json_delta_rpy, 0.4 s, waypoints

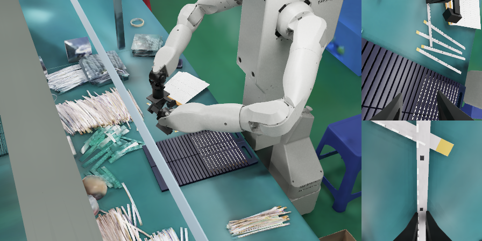R 485 -215 13, -1 0 -100, 91 41 0, 8. L 538 72 183, -31 -58 -76, -79 -28 54, 39. Camera 1083 1425 1556, -29 -67 -68, -92 40 0

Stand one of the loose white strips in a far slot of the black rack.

{"right": {"position": {"x": 0.8, "y": 1.8, "z": 12.0}, "rotation": {"roll": 0.2, "pitch": -0.6, "yaw": -0.1}, "grip": 0.02}, "left": {"position": {"x": 0.4, "y": -0.3, "z": 0.2}, "rotation": {"roll": 0.1, "pitch": 0.2, "yaw": 0.0}}}
